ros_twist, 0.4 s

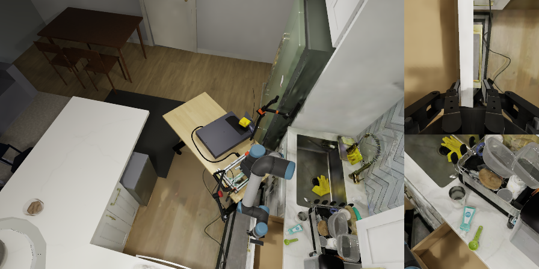R 429 -403 -59, 1 0 -100, -78 -63 -1, 34. Camera 380 -864 1732, -43 34 -84, 61 79 0

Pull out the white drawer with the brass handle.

twist: {linear: {x: -0.046, y: -0.036, z: 0.000}, angular: {x: 0.00, y: 0.00, z: 0.00}}
gripper: {position: 0.034}
